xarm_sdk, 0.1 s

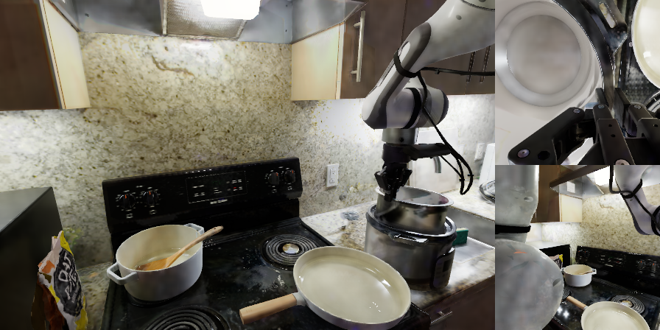R 444 -281 284, 1 2 -100, 8 100 2, 14. Camera 5 430 584, 86 -44 -25, -46 -89 -3
arm.set_servo_cartesian([443.5, -280.8, 284.2, 179.0, 0.6, 175.4])
arm.set_gripper_position(134)

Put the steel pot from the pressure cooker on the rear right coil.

arm.set_servo_cartesian([437.8, -272.9, 353.4, 175.4, 0.0, 175.0])
arm.set_gripper_position(2)
